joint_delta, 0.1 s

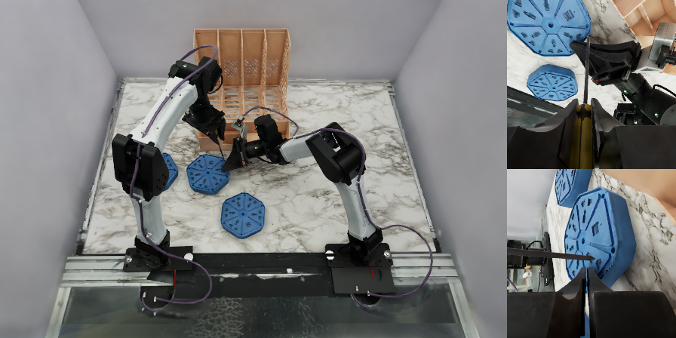R joints 37 129 70 28 -52 37, 299 110 44, -6 95 -31, 48 -25 -84, 0. L joints -24 108 109 -86 4 -74, 316 127 195, 6 -8 -99, 77 -64 10, 17. Camera -217 57 967, 48 -4 -88, -3 -100 3

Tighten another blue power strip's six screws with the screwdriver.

R500503499483512491500 L509510489512506487483
